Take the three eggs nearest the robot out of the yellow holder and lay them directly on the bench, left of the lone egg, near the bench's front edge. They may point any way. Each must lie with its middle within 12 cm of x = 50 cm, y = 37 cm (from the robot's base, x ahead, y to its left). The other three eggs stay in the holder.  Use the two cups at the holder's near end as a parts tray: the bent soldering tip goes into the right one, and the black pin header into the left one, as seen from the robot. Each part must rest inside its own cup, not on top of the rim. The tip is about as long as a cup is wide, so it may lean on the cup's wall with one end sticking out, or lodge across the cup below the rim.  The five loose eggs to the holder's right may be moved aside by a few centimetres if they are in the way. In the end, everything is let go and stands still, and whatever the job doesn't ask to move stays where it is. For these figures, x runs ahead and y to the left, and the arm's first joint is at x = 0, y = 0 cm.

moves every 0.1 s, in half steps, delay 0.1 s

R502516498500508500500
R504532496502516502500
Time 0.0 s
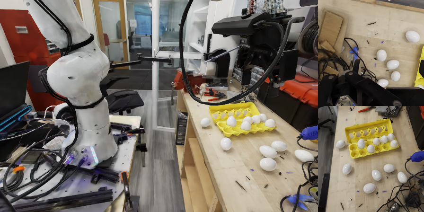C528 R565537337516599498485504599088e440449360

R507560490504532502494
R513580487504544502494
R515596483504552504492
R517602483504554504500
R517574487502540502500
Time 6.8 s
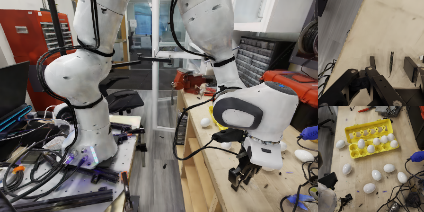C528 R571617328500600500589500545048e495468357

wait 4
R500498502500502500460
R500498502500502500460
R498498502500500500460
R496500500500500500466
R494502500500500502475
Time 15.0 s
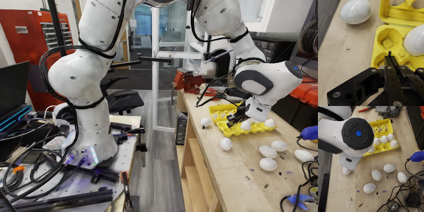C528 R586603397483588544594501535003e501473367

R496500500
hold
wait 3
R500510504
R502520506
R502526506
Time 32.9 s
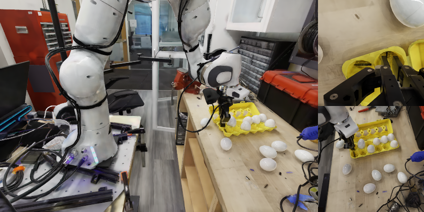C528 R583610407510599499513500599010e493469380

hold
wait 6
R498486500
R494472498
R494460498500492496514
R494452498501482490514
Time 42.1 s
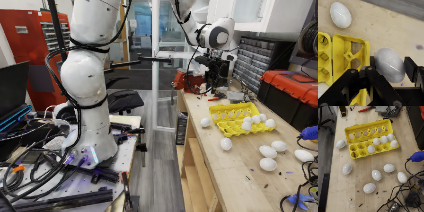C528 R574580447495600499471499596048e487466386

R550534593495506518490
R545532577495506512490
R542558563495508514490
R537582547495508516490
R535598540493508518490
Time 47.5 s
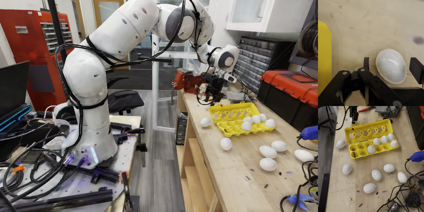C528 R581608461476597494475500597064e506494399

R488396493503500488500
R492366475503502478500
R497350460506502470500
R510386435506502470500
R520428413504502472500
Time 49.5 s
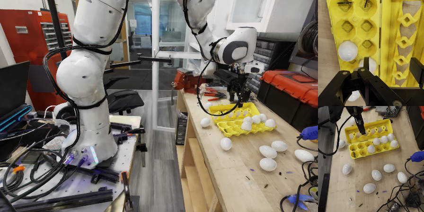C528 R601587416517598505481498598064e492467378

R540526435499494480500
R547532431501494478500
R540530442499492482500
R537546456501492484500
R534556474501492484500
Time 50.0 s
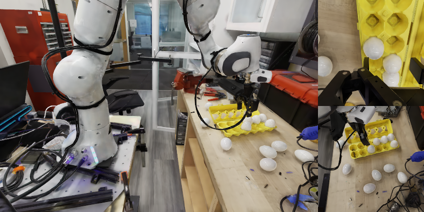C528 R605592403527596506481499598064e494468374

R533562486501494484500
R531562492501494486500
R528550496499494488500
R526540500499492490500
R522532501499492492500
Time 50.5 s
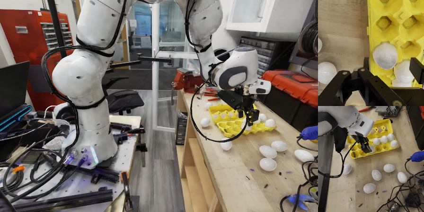C528 R607601400533594508482498598064e498471374

R520528503496492494500
R518526503496492494500
R518526503496492496500
R516528503496492496500
R516528503496492496500
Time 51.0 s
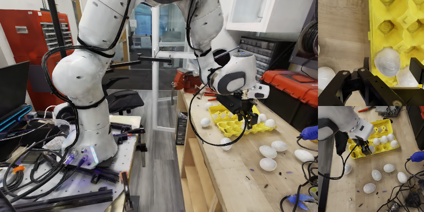C528 R607605400533594508482498598064e500473374

R518522503496492494500
R520516505496492494500
R520510505496492494500
R518508505496492496500
R518508505496492496500
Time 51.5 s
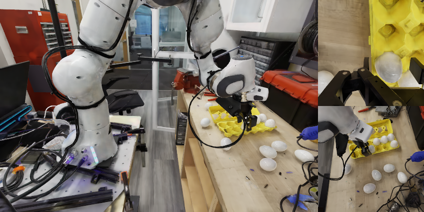C528 R607606400533594508482498598064e501474374

R518508505496492496500
R518508505496494496500
R516506505498496496500
R514504505
R510502503
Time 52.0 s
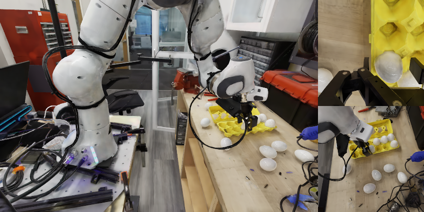C528 R608607400535593508478500598064e502475374

R506500500
R504498498
hold
hold
hold
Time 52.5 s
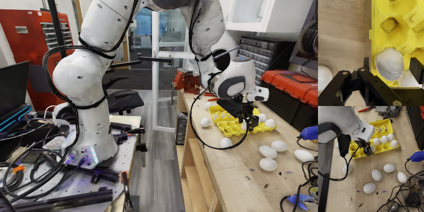C528 R610607400535593508478500598064e502476375

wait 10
R496500500500500502460
R496500500500500502460
R496500500500500502460
R496500500500500502460
R496500500500500502460
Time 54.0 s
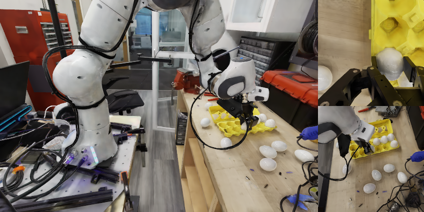C528 R610607400535593508478500598044e502476375

R496500500500500502460
R496500500500500502460
hold
hold
hold
hold
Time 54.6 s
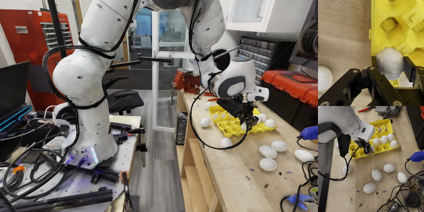C528 R609607400535593508478500598044e502475374

R494488500
R492478499
R486452497
R480430495
R449408507498500506490
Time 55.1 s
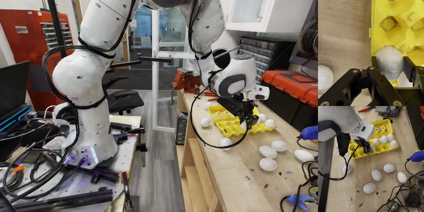C528 R609604400534594508478500598044e499473374

R421396519497500516490
R404410534497500518490
R401428546497502518490
R401448550497504516490
R425470541499504510490
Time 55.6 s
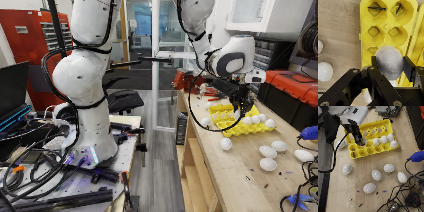C528 R595590405523597505477501597044e488463374

R429476541499504510490
R429478541499504510490
R423474547499506512490
R437474540499506510490
R441472550499506510490
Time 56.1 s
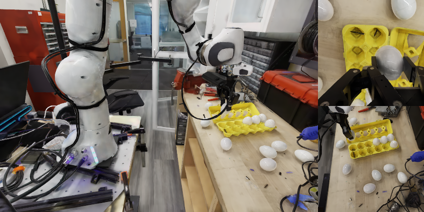C528 R581586413514599502476501597044e480459375

R440474558499506512490
R437476570499506514490
R452480559501506510490
R465482570501506510490
R475486579501506512490
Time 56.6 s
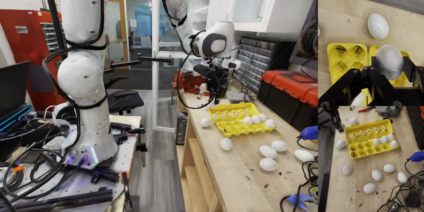C528 R570583422505600500476501597044e475457377

R480488593499506514490
R490490584501506512490
R502498592501506512490
R510506597501506514490
R513510609499506516490
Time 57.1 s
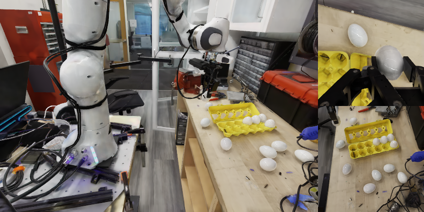C528 R564580435495600497476502597044e477459381

R516512595501506512490
R517514601501506512490
R515514603501506514490
R515512613499506516490
R516512599501506512490
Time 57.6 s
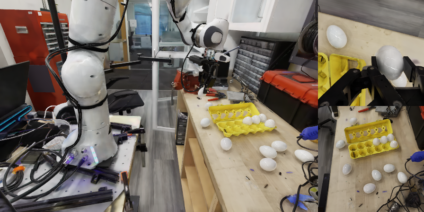C528 R562580450487599495476501597044e484464387

R517516603499506512490
R515520607499508514490
R514522615499508518490
R516522599501506514490
R518548585499506514490
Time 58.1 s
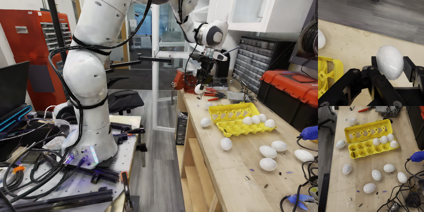C528 R561581463478597493476501597044e491472393

R519574571499506516490
R520592567499508520490
R518578557499508516490
R519580549499506512490
R519574539499506510490
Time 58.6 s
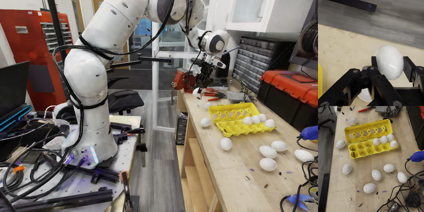C528 R562593470468594491476501597044e500484400

R516568535499506508490
R514562531500506506490
R514552529502506504490
R512546527
R510538525
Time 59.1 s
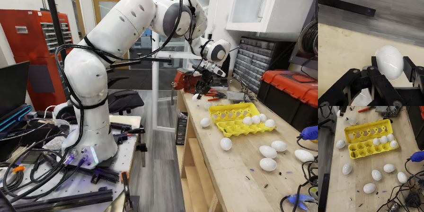C528 R562602471464593491477501597044e504493402

R509534523
R509532523
R509534523
R511536523
R511534523
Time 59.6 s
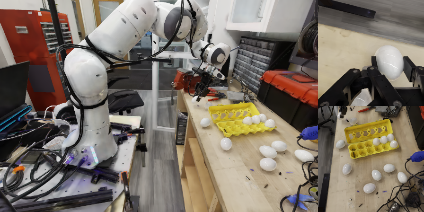C528 R561605470462592490477501597044e505495403

R512530525502504496521
R514526525504504494521
R516522525504504494521
R516520525504504494513
R516520525504504494500
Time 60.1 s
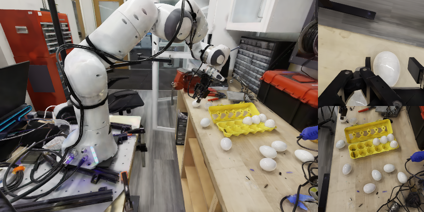C528 R561606470461592490477501597064e505496403

R516520525504504494500
R515518523502502494500
R511514517
R505508510
R504502504
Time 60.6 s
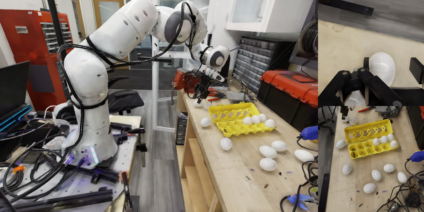C528 R563609473464593492478500597064e505498405

hold
R502496496
R498498496
R496498496
R496498498
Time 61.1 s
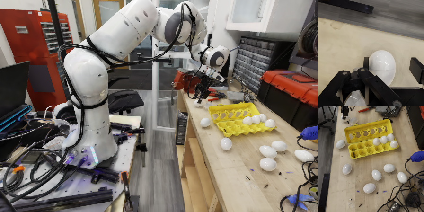C528 R563609474464593492478500598064e505498405

R496498498
R496498498
R496498498
R496498498
R496498498
R496498498
R496498498
R496498498
R496498498
R496498498
R496498498
R496498496
R496498496
R498498496
R498498496
R500496498
R498496498
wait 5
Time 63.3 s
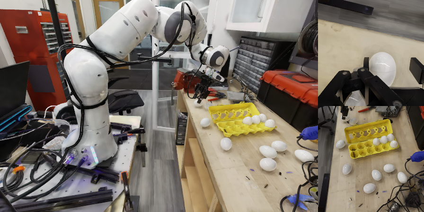C528 R563609473464593492478500598064e505497405

hold
R500486498
R498470496
R495432492503500492500
R491400487505500484500
R512386463508498472500
R536384440510498463500
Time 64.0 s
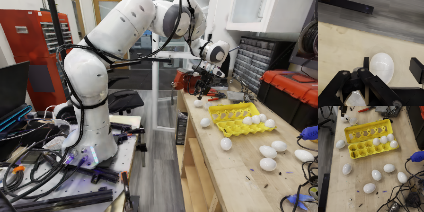C528 R563598472468595493478500598064e502490402

R555420421508498462500
R566458410506496466500
R570488410506494470500
R556506436503492478500
R558510442503492478500
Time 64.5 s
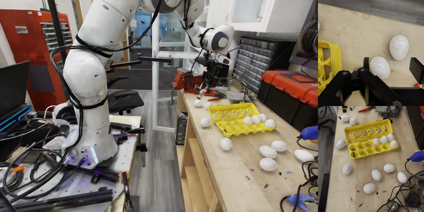C528 R574586458485599498480499598064e495475393

R564504444506492476500
R574500441506492474500
R564496448505492478500
R566496446503492478500
R568496444504490476500
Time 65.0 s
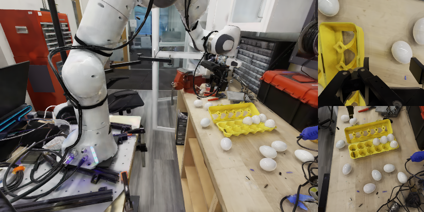C528 R584587448495600500479499598064e494472389

R574496439504490474500
R561498450503492478500
R564498446503492478500
R568498444504492476500
R574500437504490474500
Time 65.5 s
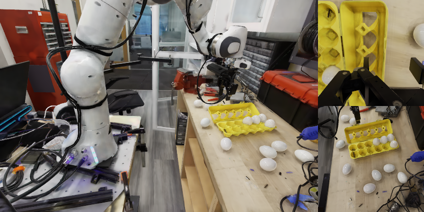C528 R594587438506600503478498598064e494471385

R562500448503490478500
R562500444503490478500
R566498444504492476500
R572498437504492474500
R562498448501492478500
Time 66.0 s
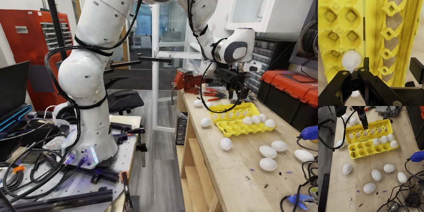C528 R605587426518598506477498597064e496471381

R562512448502492476500
R565524452504490472500
R572538449504490470500
R559536462502490476500
R546552477501492478500
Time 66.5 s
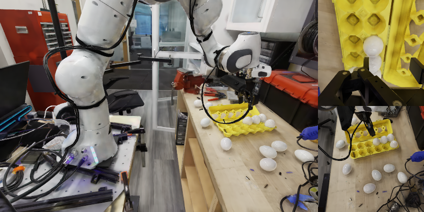C528 R614590415530595509476498597064e498472378

R536558494501492480500
R530562504501492480500
R526560504499492482500
R526548504499492484500
R524538504499492488500
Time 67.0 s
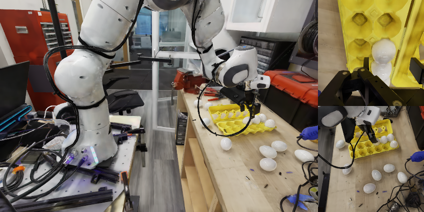C528 R616600414537592511475498597064e502476378

R522530505499494490500
R520524505497494492500
R518524505497494492500
R518524505497494492500
R518524505497494492500
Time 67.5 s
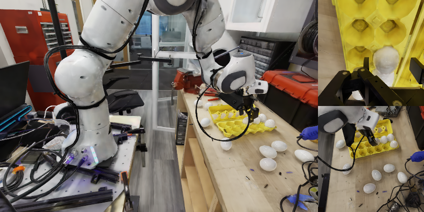C528 R616604414537592512475498597064e504479378

R518524505497494492500
R520518505497494492500
R520512505499494492500
R520508507499494492500
R520506507499494492500
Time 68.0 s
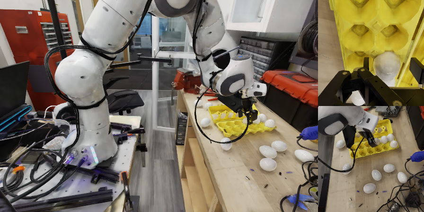C528 R616606413538592512475498597064e505480379

R520506505499494492500
R520506505499494492500
R518506505496494494500
R514506503496496496500
R512502503
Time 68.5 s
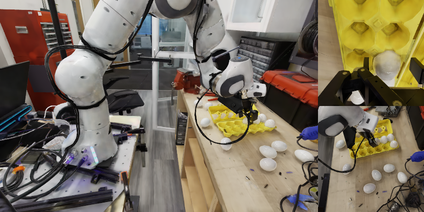C528 R617607414540591512473499596064e506481379

R510500505
R508498503
R504498500
hold
hold
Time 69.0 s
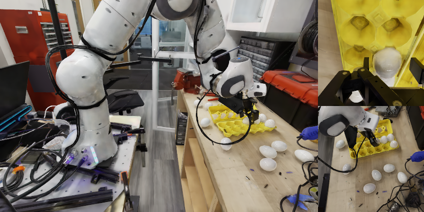C528 R618607414541590511472500596064e506482380

hold
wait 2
R498500500500500502460
R498500500500500502460
R498500500500500502460
R498500500500500502460
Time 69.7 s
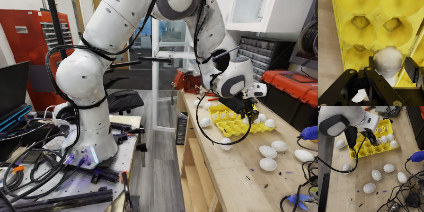C528 R618607414541590511472500596044e506482380

R496500500500500502460
R496500500500500502460
R496500500500500502460
hold
hold
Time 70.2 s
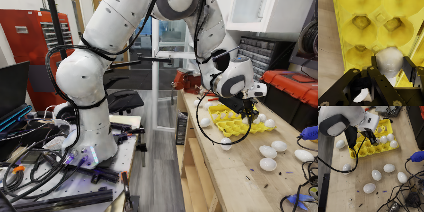C528 R618607414541591511472501596044e506481380

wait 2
R492490497
R490478497
R482454495
R476430492
R442408494497498510490
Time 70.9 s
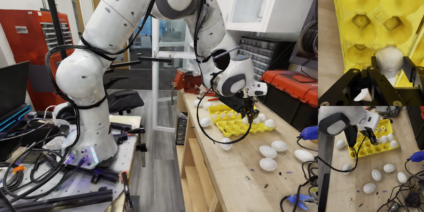C528 R618604414540591511472501596044e504479379

R406394494493496522490
R384408500492496526490
R375424504492496524490
R375446506495496522490
R400468503497498516490
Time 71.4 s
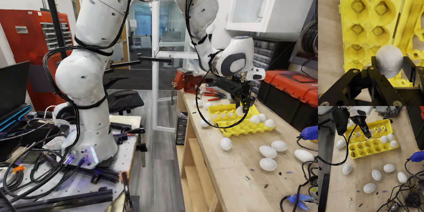C528 R603590416527596507469502595044e493468377

R403474506497498516490
R403474508495498518490
R395472513495498520490
R411472514497500514490
R412470522497500516490
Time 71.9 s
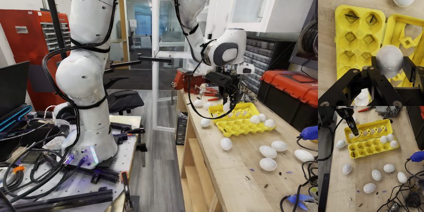C528 R587587418514599503465503594044e485462377

R412472528495500518490
R405472538495500520490
R424476535497502516490
R435480550497502516490
R446486563495504518490
